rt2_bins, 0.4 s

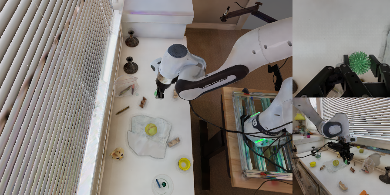R 559 -100 121, 16 0 -99, 1 100 0, 40. Camera 580 365 989, 4 -45 -89, -100 -9 0

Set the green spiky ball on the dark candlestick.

0 156 90 135 128 118 129 255
